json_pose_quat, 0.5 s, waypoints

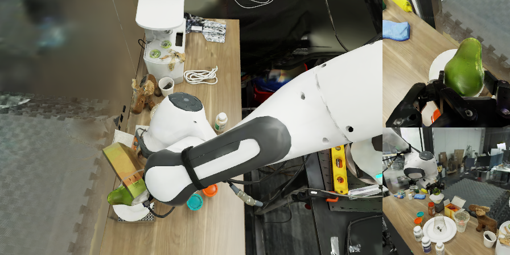R 744 184 174, 43 36 -83, 64 -77 0, 61. Camera 571 318 854, 3 -45 -89, -100 -7 0
{"arm": {"position": [0.744, 0.184, 0.174], "rotation": [0.100, -0.897, -0.328, -0.278], "gripper": 0.061}}

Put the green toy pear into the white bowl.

{"arm": {"position": [0.745, 0.189, 0.174], "rotation": [0.106, -0.896, -0.325, -0.283], "gripper": 0.021}}
